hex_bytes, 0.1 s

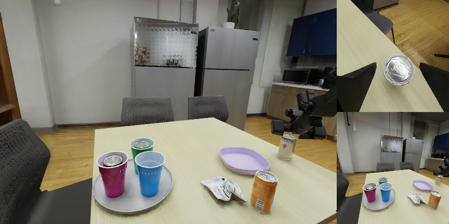R 560 284 689, 21 70 68, 96 -1 -29, 79. Camera 393, 1 26 96, 100 -3 0

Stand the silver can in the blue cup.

7F57FB81480080080012B
